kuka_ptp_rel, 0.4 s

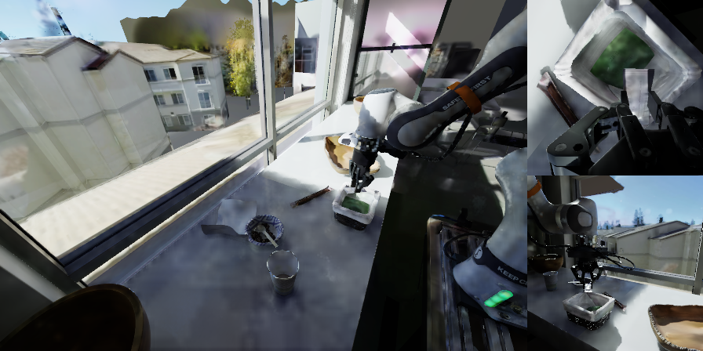R joints 40 -21 -58 -154 -28 140 -33, 388 -100 147, 0 2 -100, -62 79 1, 29. Camera 322 564 615, 50 -66 -56, -82 -57 -6

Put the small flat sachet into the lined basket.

PTP_REL {A1 6.30, A2 7.28, A3 -7.26, A4 -1.10, A5 5.15, A6 7.84, A7 -4.63}
GRIP(0.3)
